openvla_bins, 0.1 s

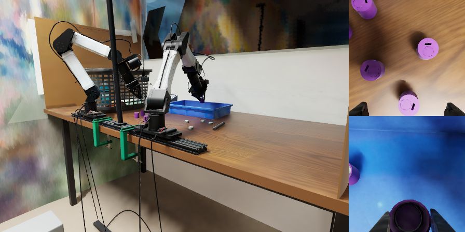R 169 -106 1271, 38 67 64, 82 8 -57, 26. L -202 -112 1154, 43 84 32, 31 19 -93, 52. Camera 242, 0 -98 -20

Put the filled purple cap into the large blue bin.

131 135 134 128 124 127 52 128 128 128 128 128 128 135
